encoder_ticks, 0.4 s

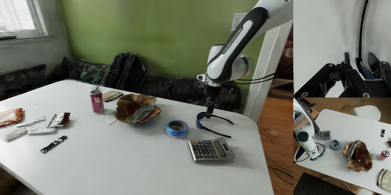R joints -10 33 -1 -122 5 157 -45, 553 -112 25, 0 0 -100, -49 87 0, 38. Camera 247 561 453, 69 -58 -44, -65 -76 -2
1938,2427,2038,664,2109,3833,1533,38

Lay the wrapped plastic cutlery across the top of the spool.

1951,2343,2035,657,2096,3755,1534,38
